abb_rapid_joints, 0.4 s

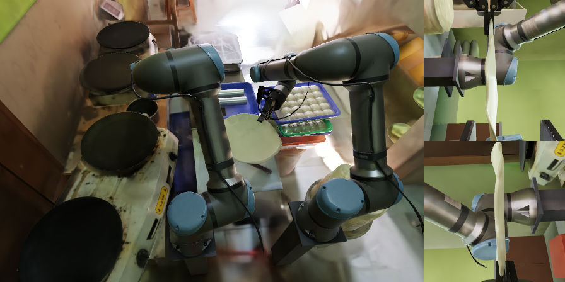R joints -80 -132 -87 -142 139 -90, 392 -88 268, -77 64 0, -2 -2 -100, 4. L joints -76 -135 -76 -148 66 -270, 441 89 288, -77 -64 1, 0 0 100, 60. Camera -260 182 1013, 60 -6 -80, -10 -99 0
T_ROB_R: MoveAbsJ [-79.7,-131.9,-87.2,-142.3,138.7,-89.6], vmax, fine, tool0;
T_ROB_R: g_MoveTo 3.6;
T_ROB_L: MoveAbsJ [-75.7,-135.4,-76.4,-147.6,65.8,-270.4], vmax, fine, tool0;
T_ROB_L: g_MoveTo 60.3;

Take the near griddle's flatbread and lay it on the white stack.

T_ROB_R: MoveAbsJ [-86.1,-133.5,-86.3,-141.0,132.3,-89.4], vmax, fine, tool0;
T_ROB_R: g_MoveTo 0.1;
T_ROB_L: g_MoveTo 60.5;
